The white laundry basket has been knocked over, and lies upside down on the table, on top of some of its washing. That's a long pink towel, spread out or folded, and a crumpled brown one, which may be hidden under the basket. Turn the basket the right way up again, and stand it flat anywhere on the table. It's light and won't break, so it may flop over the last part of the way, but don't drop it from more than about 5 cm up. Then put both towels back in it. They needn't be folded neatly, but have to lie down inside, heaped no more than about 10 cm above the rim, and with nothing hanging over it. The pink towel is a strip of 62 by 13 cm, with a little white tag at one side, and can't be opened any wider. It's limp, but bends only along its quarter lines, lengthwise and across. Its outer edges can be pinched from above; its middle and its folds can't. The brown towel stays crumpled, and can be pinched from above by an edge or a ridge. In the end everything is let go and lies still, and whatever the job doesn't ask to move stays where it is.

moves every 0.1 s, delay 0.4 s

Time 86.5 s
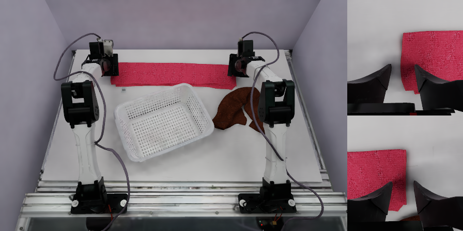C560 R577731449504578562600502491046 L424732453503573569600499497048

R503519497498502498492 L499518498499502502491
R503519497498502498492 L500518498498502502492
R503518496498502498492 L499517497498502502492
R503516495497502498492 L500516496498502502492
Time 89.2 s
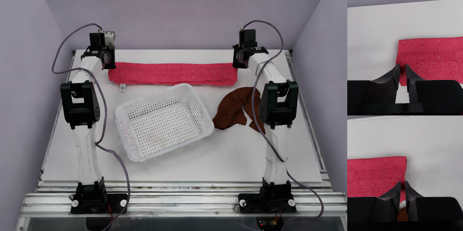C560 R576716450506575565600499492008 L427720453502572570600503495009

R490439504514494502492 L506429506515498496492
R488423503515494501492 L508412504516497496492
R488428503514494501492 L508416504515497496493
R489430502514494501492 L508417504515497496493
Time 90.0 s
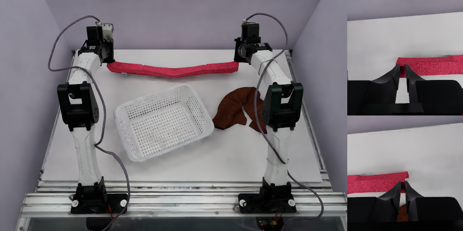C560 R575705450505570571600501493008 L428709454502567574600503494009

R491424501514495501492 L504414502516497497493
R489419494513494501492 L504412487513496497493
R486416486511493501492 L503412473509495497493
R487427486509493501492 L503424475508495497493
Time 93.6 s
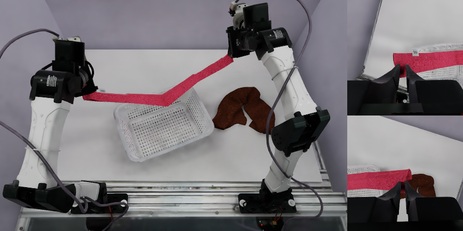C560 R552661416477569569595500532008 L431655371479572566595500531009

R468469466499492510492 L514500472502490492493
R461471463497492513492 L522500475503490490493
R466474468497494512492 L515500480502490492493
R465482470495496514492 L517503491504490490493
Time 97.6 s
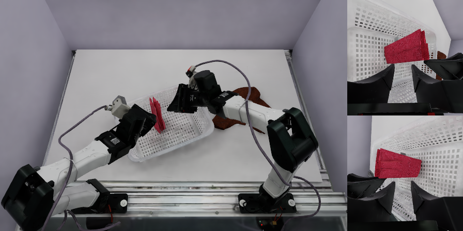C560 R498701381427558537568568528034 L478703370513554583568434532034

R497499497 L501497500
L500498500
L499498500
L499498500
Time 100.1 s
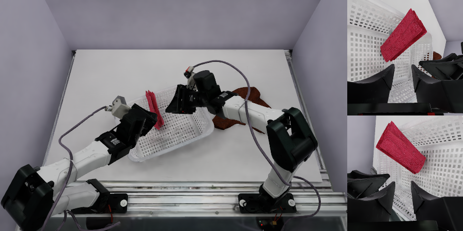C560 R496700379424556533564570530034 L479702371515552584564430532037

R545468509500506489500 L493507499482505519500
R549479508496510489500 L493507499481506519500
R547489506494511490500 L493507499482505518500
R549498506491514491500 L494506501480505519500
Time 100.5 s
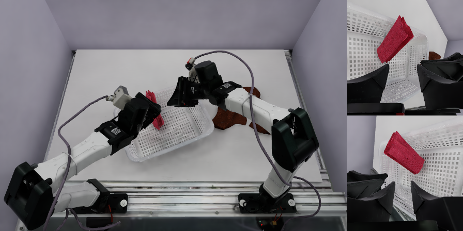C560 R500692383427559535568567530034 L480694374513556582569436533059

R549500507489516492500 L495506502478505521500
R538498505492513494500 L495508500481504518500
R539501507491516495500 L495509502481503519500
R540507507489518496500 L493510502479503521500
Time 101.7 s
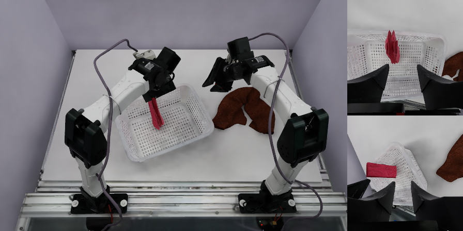C560 R535688398458579544582554481034 L485690389486585550590490542059

R549520511483525496500 L493527506497501504500
R549522508482525495500 L495518502497501503460
R548521507481525496500 L496514500497500502460
R547521506481525495500 L495514498497500503460
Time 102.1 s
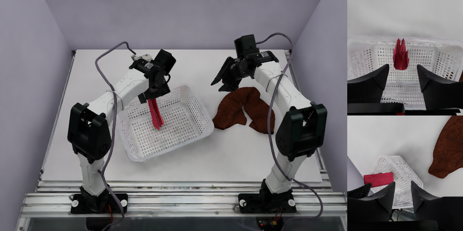C560 R543691401466585541579549464034 L479698391481587546590497543059

R546521504481525496500 L494514497497500503478
R535517498485519496500 L494514497497500503481
R531515495485517497500 L495513498497499502484
R528513494486515497500 L495512497497499502485
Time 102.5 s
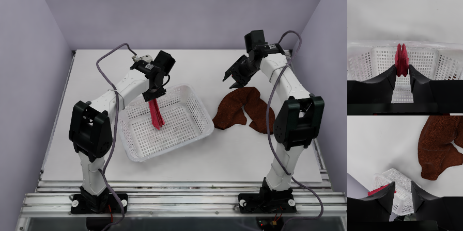C560 R558696408480591535568539438034 L479701393480587546591498542022

R528511498487515497500 L494511497497499502486
R526512496488513497500 L495511497497499502486
R523513492488512497500 L495511497497499502490
R519511490490510498500 L494511497497499502490
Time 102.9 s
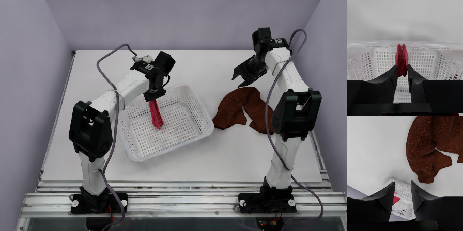C560 R568700412488595527556529422034 L479702393480586546591498542016

R516509491491509498500 L494511497497499502490
R516508492491508498500 L494511497497499502490
R516508494492507498500 L494511497496499502490
R516509494492507498500 L494511497496498502490
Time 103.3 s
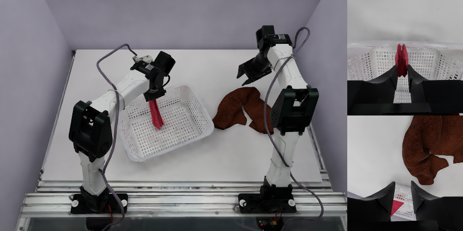C560 R573702414492597522548524416034 L479702393480586546591498542015

R516509492491507498500 L494511497497498502490
R513507491492506498500 L494511497497498502490
R511506490493505498500 L494511497497498502490
R508506488493503498500 L494511496496498502490
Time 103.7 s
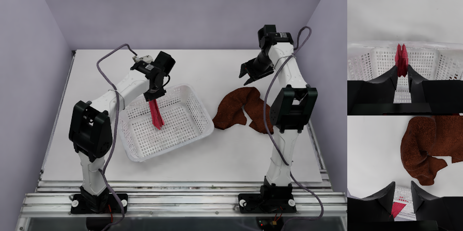C560 R576703415494598520543520412034 L479702393480586546591498541015

R507506489494503499500 L494511497496498502490
R507505490495502499500 L494511497497498502490
R507506491495502499500 L494511496496498502490
R506506491495502499500 L494511496496498502490
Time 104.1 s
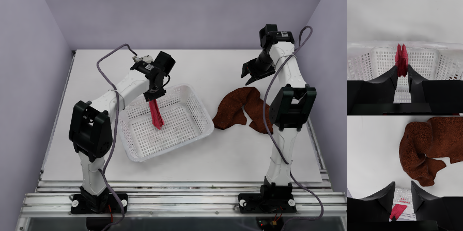C560 R578704416495598517540517410034 L479702393480586546591498541015

R504505492496501499500 L494511497496498502490
R502505495497501499500 L494511497497498502490
R500504497 L494511496496498502490
R499504498 L494511496497498502490
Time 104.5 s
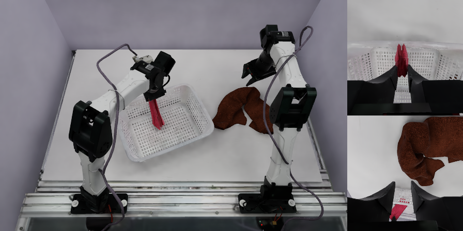C560 R579704415496599515539516409034 L479702393480586546591498541015

R499504498 L495511496497498502490
R499503499 L494511496496498502490
R499502500 L494511496496499502490
R499499502 L494511496496499502490
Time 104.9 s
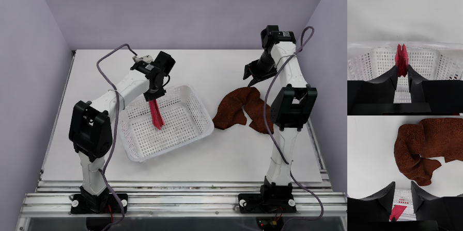C560 R580704414497599513538513408034 L479702393480586546591498541015

R499499502 L494511496496498502490
R499498502 L494511496496498502490
R499498502 L495511496496498502490
R499499502 L495511496496498502490
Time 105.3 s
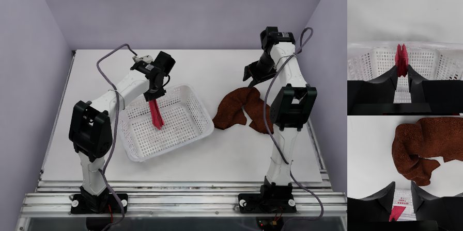C560 R580706413497599511538511408034 L479702393480586546591498541015

R500498502 L495511496496499502490
R500498502 L494511496496499502490
R500498501 L494511496497499502490
R500498502 L495511496497498502490
R500498502 L495511496496498502490
R500498501 L494511496496498502490
R500498501 L499502489497499500490
R500498501 L503494481498499498490
R500498501 L505495476501499491490
R500498501 L508495472504499484490
R500498501 L510498471506499478490
R500498501 L516501475507500473490
L521505481508501471490
L523508485508502468490
L526512486508503467490
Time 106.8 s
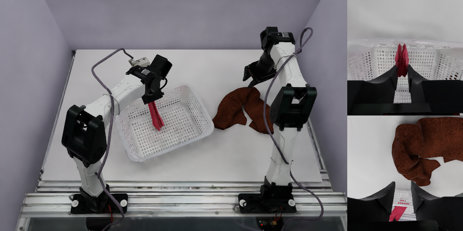C560 R580706413497599511538512408034 L477701390483585550590492543015

L527516487506503466490
L527520487505504467490
L526522486503506468490
L524522485500507475490
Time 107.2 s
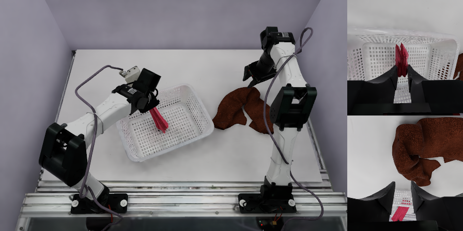C560 R580706413497599512538512408034 L477701385500579561586469540015

L522523484498507479490
L519522483497507483490
L515522483497507484490
L512521483497506487490
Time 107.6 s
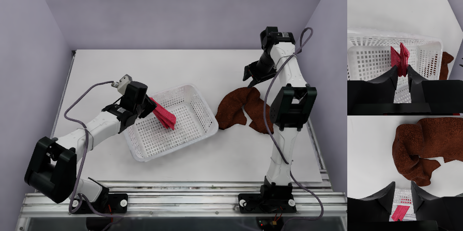C560 R580706413497599512538512408034 L479704385518566573573441535015

L509520484497506488490
L509520484498506488490
L508520485497505490490
L508517487496505493532
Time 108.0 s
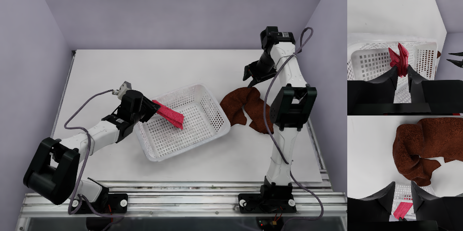C560 R580705413497599512538512408034 L483706385530558576564429529015

L507512490496504496532
L506509491496504498529
L503512490495503500506
L502514490494503500500
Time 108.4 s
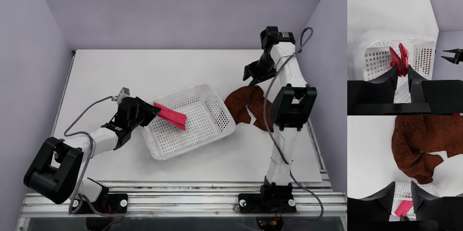C560 R580705413497599512538512408034 L484710383538551577555421526016

L501515490494502501500
L500514491494502501500
L498514492494501502500
L498511493495501502500
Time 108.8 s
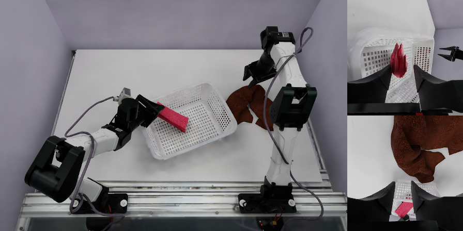C560 R580705413497599512538512408034 L486709383541548577553418523044

L498508496497500502500
L499504498
hold
L501496502
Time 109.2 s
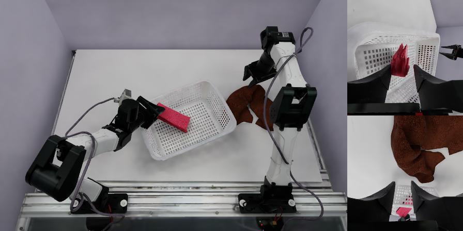C560 R580705413497599512538512408034 L486711381543550575553419524044

L501494503
L501494503
L501494503
L502494503
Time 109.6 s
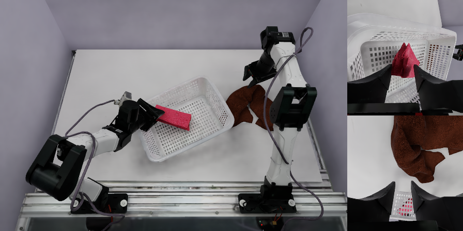C560 R580705413497599512538512408034 L486714380542554573555421528044

L501494503
L501494503
L501494503
L501494503
L501494503
L501494503
L501495502
L501495502
L500496502
L500497501
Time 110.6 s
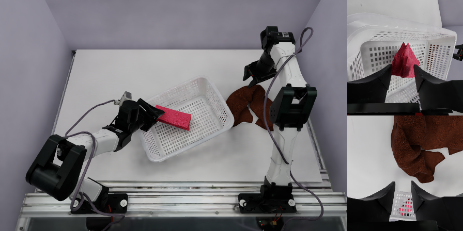C560 R580705413497599512538512408034 L486714380542554573555421527044

L500498501
L500498501
hold
hold
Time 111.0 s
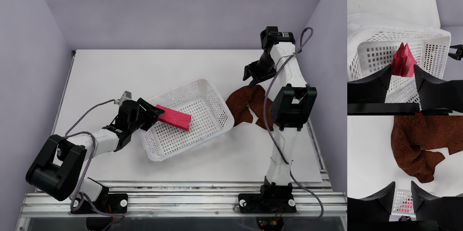C560 R580705413497599512538512408034 L486713380542553573554420526044

hold
hold
hold
hold
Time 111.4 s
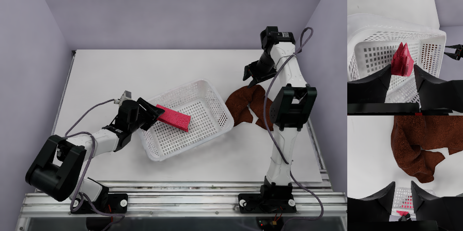C560 R580705413497599512538512408034 L486712380542552574554420526044

hold
hold
hold
hold
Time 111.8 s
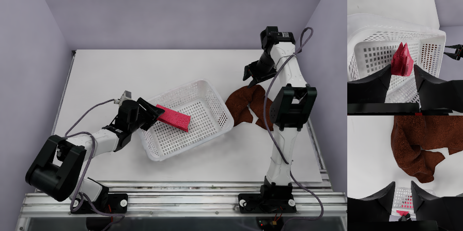C560 R580705413497599512538512408034 L486712380542552574554420526044

L499502499
L499503499
L499503499
L499503499
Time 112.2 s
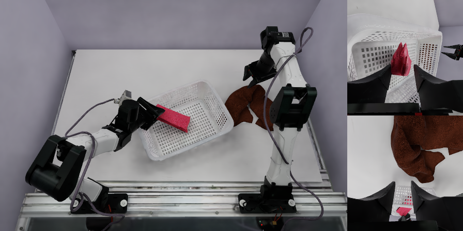C560 R580705413497599512538512408034 L486712381543552574554420526044

R503505501 L498493495
R507509502 L496483492
R510514503 L492474486
R512519504 L491465484
R513522503 L488457483503501499500
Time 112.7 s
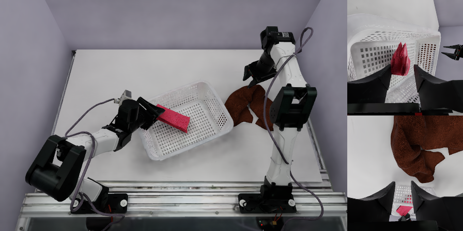C560 R580705413497599512538512408034 L486712381542552574554420526044

R512524503 L486452483506502499500
R509521503 L487457487506503499500
R507523504 L481461491509506502500
R507525504 L475466495511509506500
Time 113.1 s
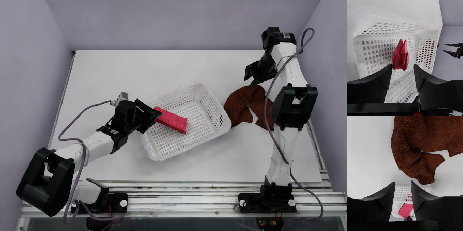C560 R582707414498599513536513408034 L483709375540557572556423530045

R506529503 L469466498515513510500
R506533503 L468462499519517512500
R504535503 L470461501522520513500
R503535504 L471463501522523514500
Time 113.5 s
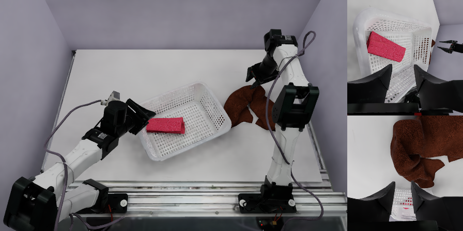C560 R584710415498599513536513408034 L477699369539556573558423527045

R502537503 L472465501523524515500
R502539502498498500500 L473464501523525515500
R502535501497498500500 L486468501520521511500
R502529501497498500500 L489469500520521510500
